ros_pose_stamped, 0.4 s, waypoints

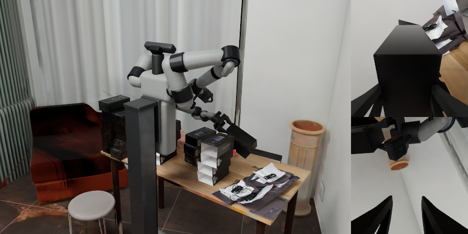R 326 -74 435, 80 0 -60, 25 91 33, 35. L 460 -146 225, -3 -94 -35, -75 25 -61, 52. Camera -1144 -1067 969, 72 61 -34, 65 -76 0
right_pose: {position: {x: 0.3263, y: -0.0743, z: 0.4352}, orientation: {x: 0.192, y: 0.873, z: 0.094, w: 0.439}}
right_gripper: {position: 0.0347}
left_pose: {position: {x: 0.4601, y: -0.1457, z: 0.2253}, orientation: {x: 0.332, y: -0.751, z: 0.514, w: 0.249}}
left_gripper: {position: 0.0523}

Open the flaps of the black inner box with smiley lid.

right_pose: {position: {x: 0.3262, y: -0.0745, z: 0.4350}, orientation: {x: 0.192, y: 0.873, z: 0.093, w: 0.439}}
right_gripper: {position: 0.0254}
left_pose: {position: {x: 0.4573, y: -0.1501, z: 0.2255}, orientation: {x: 0.230, y: -0.785, z: 0.547, w: 0.179}}
left_gripper: {position: 0.0451}
